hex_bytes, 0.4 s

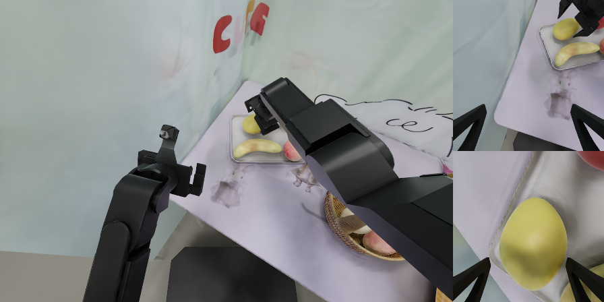R 112 593 467, -16 95 28, 48 32 -82, 88. L -108 438 215, 18 71 69, 97 0 -26, 99. Base. Camera 648, 0 87 50, 100 0 0

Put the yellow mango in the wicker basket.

87385B8A48008028031BD80080080080080080002E800800800
